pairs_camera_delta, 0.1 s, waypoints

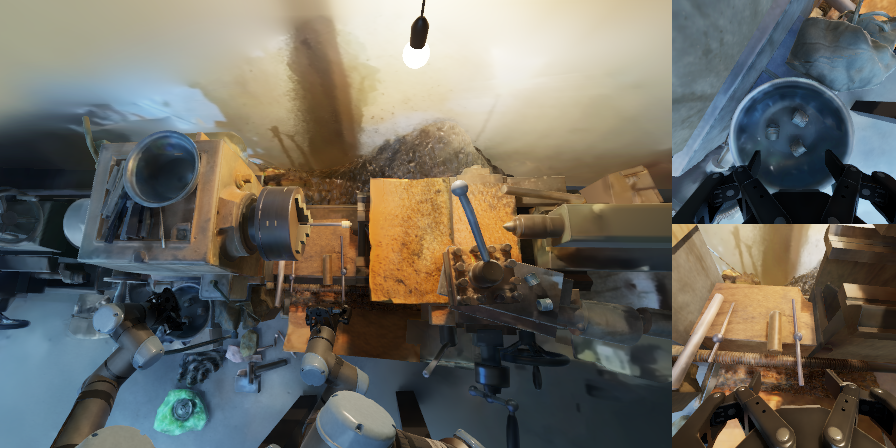R -15 275 1139, 15 -37 92, 98 -8 -19, 87. L -549 311 1139, 12 22 97, 56 79 -25, 87. Camera 1050, -13 -23 -97

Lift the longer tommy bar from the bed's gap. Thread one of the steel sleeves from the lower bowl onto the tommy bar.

R: position x=+4 y=+20 z=+21 rotation rx=+0.3 ry=+0.0 rz=-0.1 | L: position x=+0 y=+0 z=+0 rotation rx=-0.2 ry=+0.0 rz=+0.2
